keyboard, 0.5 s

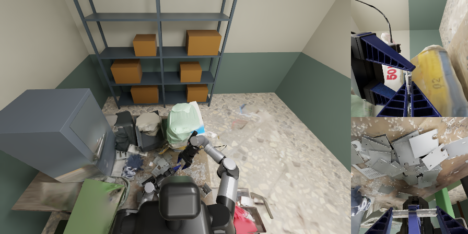R 47 1048 453, -41 87 -28, 57 0 -82, 58. L 45 1049 452, 82 0 57, 0 100 0, 6. Camera 1253, 1 72 69, 100 -1 0

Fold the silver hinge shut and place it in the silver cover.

R> x2 L> r1 x6
